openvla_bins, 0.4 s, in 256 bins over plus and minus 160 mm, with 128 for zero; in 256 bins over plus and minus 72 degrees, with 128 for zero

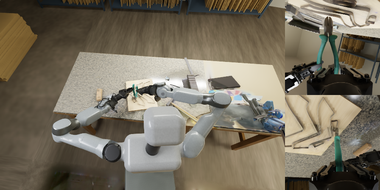R -44 -40 1235, -61 -5 79, -72 46 -52, 18. L -84 -57 1258, 79 -52 33, -60 -53 60, 15. Camera 1234, -2 -50 -87

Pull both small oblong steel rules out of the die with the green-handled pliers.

134 137 130 134 123 133 0 127 131 132 127 129 128 0
